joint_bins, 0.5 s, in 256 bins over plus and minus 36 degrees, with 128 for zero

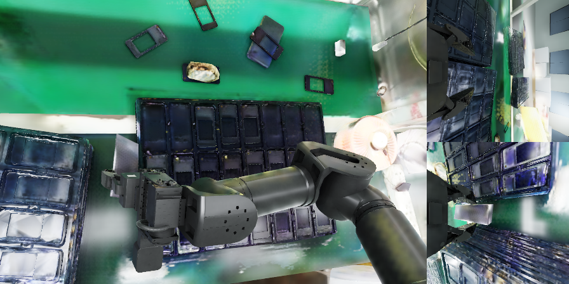R joints -42 -27 76 -114 66 9 89, 372 2 82, 34 4 -94, 34 93 16, 56. L joints -6 20 33 -116 -25 56 -77, 482 448 219, 76 -30 -58, -37 -93 -1, 92. Camera 341 80 845, 3 -37 -93, -37 -87 33

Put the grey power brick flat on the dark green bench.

140 129 135 104 141 148 141 82 128 128 128 128 128 128 128 255
